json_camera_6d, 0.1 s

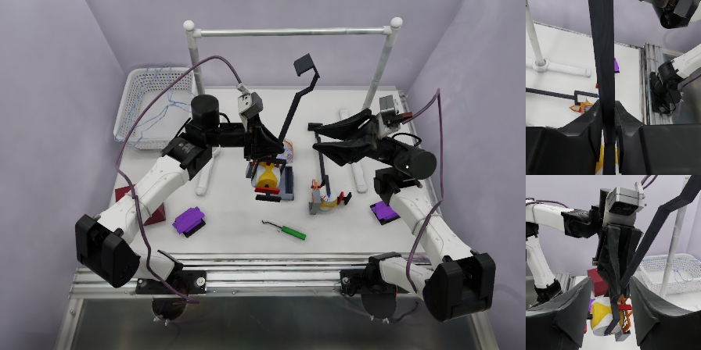R 124 -83 662, -92 -29 -25, 15 -87 48, 41. L 41 -71 744, 99 -3 12, 10 72 -69, 13. Camera 956, 0 -50 -87
{"right": {"position": [0.124, -0.083, 0.662], "rotation": [0.358, -0.402, -0.843, 0.146, -0.867, 0.476], "gripper": 0.041}, "left": {"position": [0.041, -0.071, 0.744], "rotation": [0.071, -0.693, -0.718, 0.103, 0.721, -0.685], "gripper": 0.013}}

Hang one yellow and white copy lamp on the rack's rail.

{"right": {"position": [0.124, -0.089, 0.661], "rotation": [0.374, -0.410, -0.832, 0.165, -0.854, 0.494], "gripper": 0.040}, "left": {"position": [0.055, -0.073, 0.715], "rotation": [-0.041, -0.607, -0.794, -0.051, 0.794, -0.605], "gripper": 0.000}}
